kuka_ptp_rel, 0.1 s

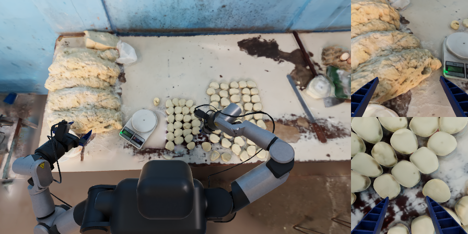R joints -84 -82 86 -109 83 -54 77, 391 -228 44, 17 23 -96, 84 -54 1, 64. L joints 19 51 55 -124 -89 -77 -65, 338 409 186, 74 -31 -60, -39 -92 -1, 102. Camera 67 -46 1144, 33 -2 -95, -1 -100 2

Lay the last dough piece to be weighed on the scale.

R: PTP_REL {A1 0.03, A2 -0.88, A3 0.03, A4 -4.54, A5 2.49, A6 0.35, A7 4.80}
R: GRIP(64.6)
